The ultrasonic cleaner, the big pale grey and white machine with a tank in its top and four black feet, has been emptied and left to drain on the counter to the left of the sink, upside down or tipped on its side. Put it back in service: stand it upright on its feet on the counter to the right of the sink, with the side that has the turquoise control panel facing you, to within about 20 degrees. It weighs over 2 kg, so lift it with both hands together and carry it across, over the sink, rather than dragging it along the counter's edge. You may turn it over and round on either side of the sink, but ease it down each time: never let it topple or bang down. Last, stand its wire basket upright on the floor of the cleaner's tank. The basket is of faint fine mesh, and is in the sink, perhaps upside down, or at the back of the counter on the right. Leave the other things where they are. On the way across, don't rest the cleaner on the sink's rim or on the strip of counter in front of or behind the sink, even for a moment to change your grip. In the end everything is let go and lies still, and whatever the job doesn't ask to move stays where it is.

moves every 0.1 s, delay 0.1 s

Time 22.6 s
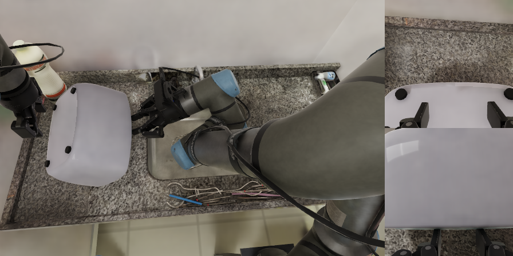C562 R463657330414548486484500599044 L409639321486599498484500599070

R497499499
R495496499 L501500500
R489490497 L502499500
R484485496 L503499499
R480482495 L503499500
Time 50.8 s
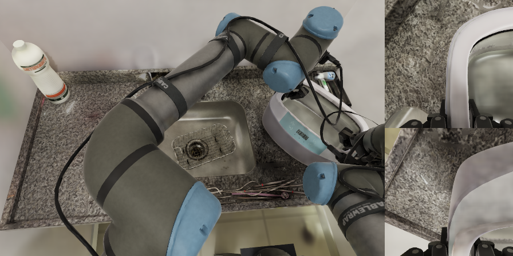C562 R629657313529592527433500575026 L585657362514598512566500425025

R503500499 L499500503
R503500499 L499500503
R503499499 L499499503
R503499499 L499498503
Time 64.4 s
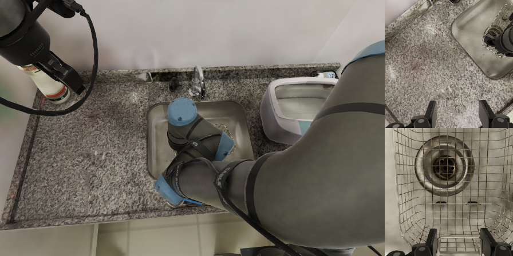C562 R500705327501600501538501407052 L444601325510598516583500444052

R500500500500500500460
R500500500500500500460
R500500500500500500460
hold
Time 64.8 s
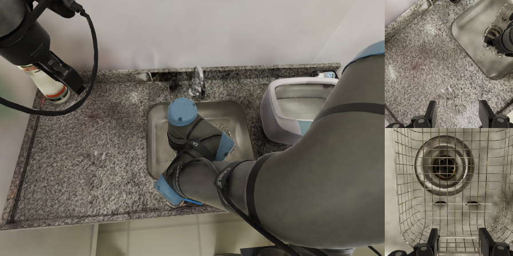C562 R500705327500600502538501407050 L444601325510598516583500444052

hold
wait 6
R500492500
R500484500
R499462501
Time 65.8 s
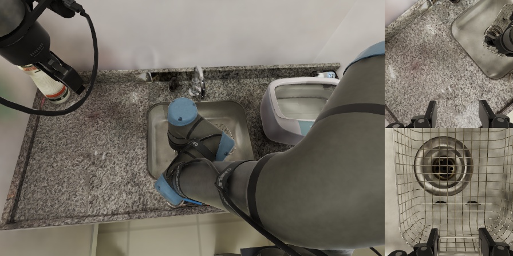C562 R501704326501600501538501407050 L444601325510598516583500444052

R499447501
R498434501
R499433500
R499433497506496497490
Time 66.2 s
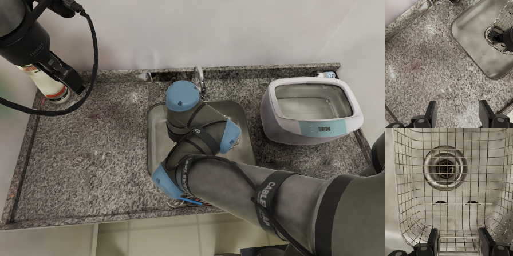C562 R501685326501600501538501407050 L444601325510598516583500444052

R499434493512492492490
R506436488517490489490
R513436486517491489490
R529443491514495493490
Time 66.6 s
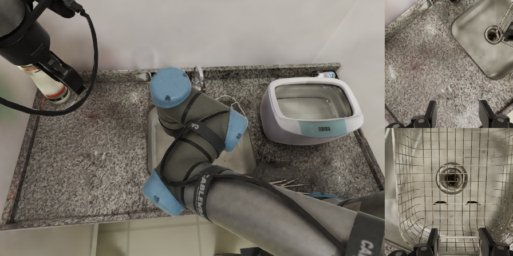C562 R502661323510598516547510412050 L444601325510598516583500444052

R539449498510498495490
R550457507506501498490
R553462512503502499490
R556467518501505502490
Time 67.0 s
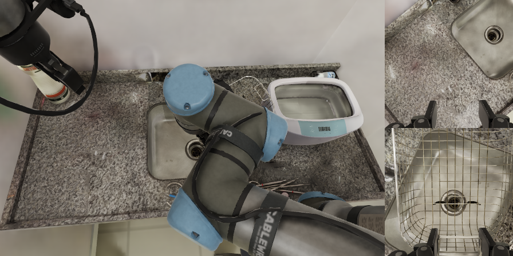C562 R517643323516595528550517415050 L444601325510598516583500444052

R557470520500506502490
R558474523499507503490
R557476524498507503490
R558480526496508504490
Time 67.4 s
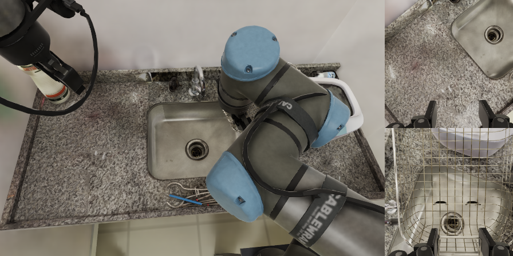C562 R538632331515595527543518411050 L444601325510598516583500444052

R558482527495508505490
R558485529494510506490
R558487529494511506490
R558493530492514507490
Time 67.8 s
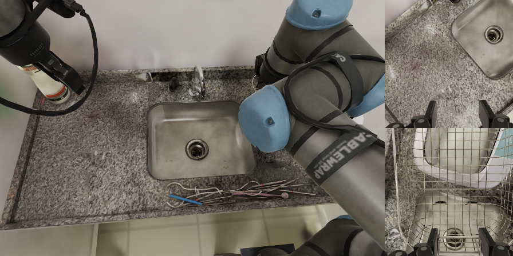C562 R559626341511598519531514406050 L444601325510598516583500444052

R558498530490515508490
R549508527489516509490
R540515522489515508490
R523518513493509505490
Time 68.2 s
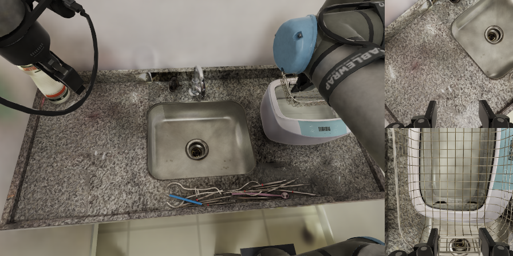C562 R579626351504600505511504401050 L444601325510598516583500444052

R513516507497504502490
R503509502
R502504501
hold
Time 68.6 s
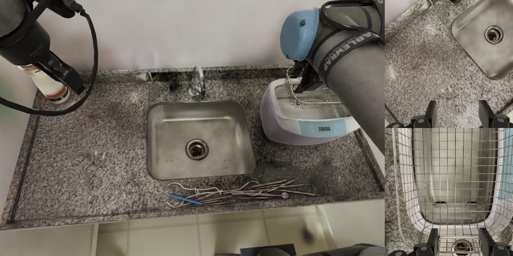C562 R584631353501600500506500400050 L444601325510598516583500444052

hold
R501505500500499499490
R501510501500497498490
R501521501500497498490
R500527501
R501532500
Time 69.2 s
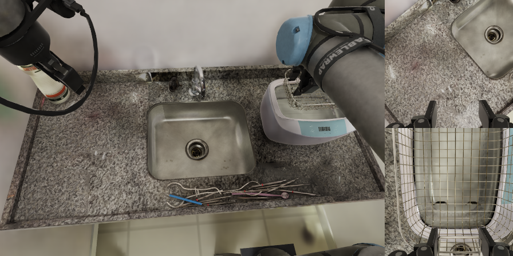C562 R584636354502600500508500400050 L444601325510598516583500444052

R501532500
R501532500
R501531500
R500526500
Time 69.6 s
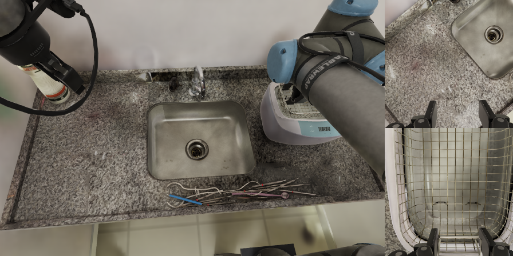C562 R584648354502600500508500400050 L444601325510598516583500444052

R500522500
R500514500
R500510500
R500504500
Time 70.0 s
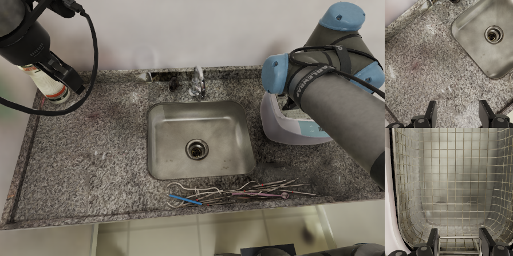C562 R584655354502600500508500400050 L444601325510598516583500444052

hold
hold
hold
R500500500500500500519
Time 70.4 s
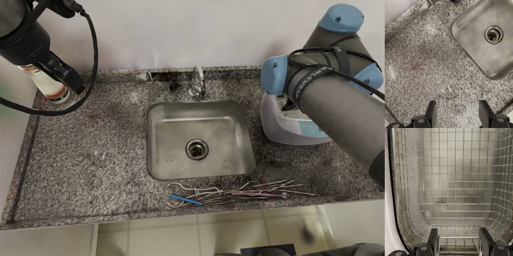C562 R584656354502600500508500400050 L444601325510598516583500444052

R500500500500500500519
R500500500500500500519
R500500500500500500511
hold
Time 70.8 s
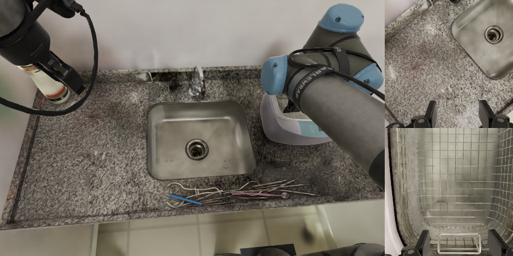C562 R584656354503600500508500400069 L444601325510598516583500444052

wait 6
R500492500
R500484500
R500462499
R500447498
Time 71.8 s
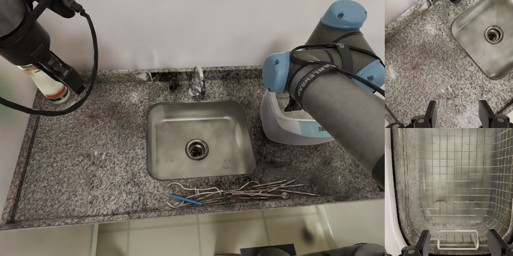C562 R584652353503600500508499400069 L444601325510598516583500444052

R500434495
R501433493
R501438491
R501445491
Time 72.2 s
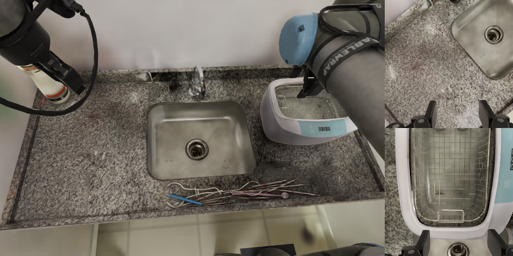C562 R584630351503600500508499400069 L444601325510598516583500444052

R501462493
R500474495
R500489498
R500494499
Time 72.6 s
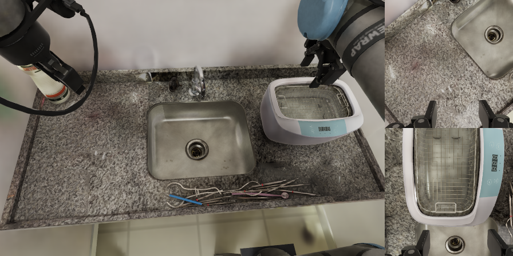C562 R585617349503600500508499400069 L444601325510598516583500444052

hold
hold
hold
hold
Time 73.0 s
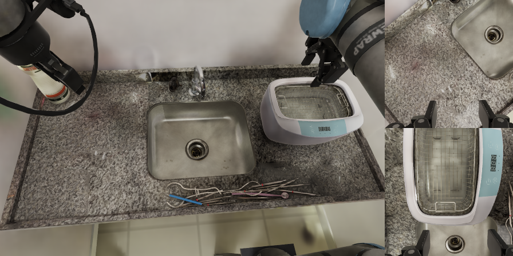C562 R585616349503600500508500400069 L444601325510598516583500444052

hold
hold
hold
hold
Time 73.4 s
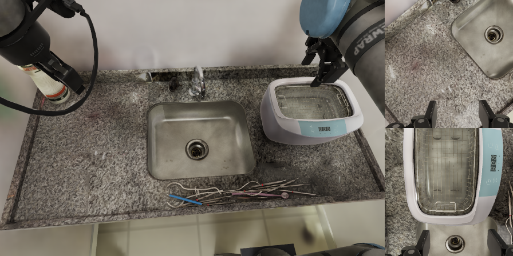C562 R585616349503600500508500400069 L444601325510598516583500444052

hold
hold
hold
hold
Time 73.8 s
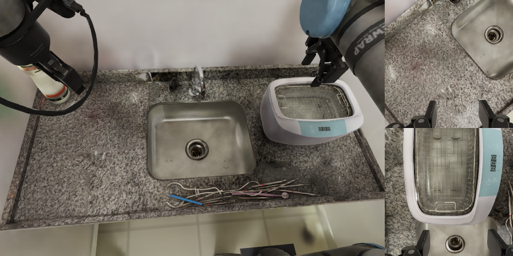C562 R585616349503600500508500400069 L444601325510598516583500444052

done
